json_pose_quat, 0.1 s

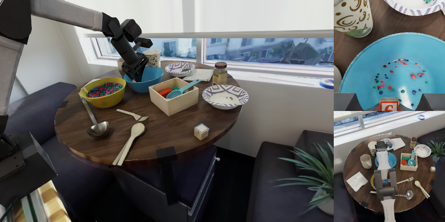R 493 6 32, 42 0 -91, -2 -100 -1, 27. Camera 137 -587 335, 54 62 -58, 70 -70 -10
{"arm": {"position": [0.493, 0.006, 0.032], "rotation": [0.001, -0.977, 0.009, -0.214], "gripper": 0.027}}

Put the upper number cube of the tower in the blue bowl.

{"arm": {"position": [0.503, 0.004, 0.040], "rotation": [-0.004, -0.973, 0.020, -0.232], "gripper": 0.000}}
